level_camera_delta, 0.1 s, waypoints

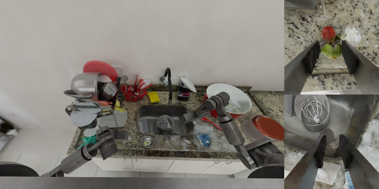R 313 775 451, -8 97 25, 95 0 31, 22. L -159 796 338, 5 95 29, 100 -5 -2, 35. Base. Camera 846, 0 74 68, 100 0 0

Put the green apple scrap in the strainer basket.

R500500501500500500501 L656503496498510498497 B500500500
